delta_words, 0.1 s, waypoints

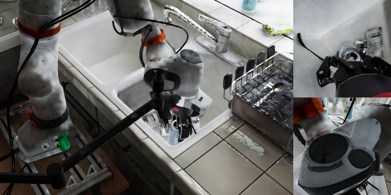R 117 948 790, -5 100 -2, -18 2 98, 83. Camera 832, 0 70 72, 100 0 0

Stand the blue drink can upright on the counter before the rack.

R away 3 tipaway 1 tipright 1 close 18
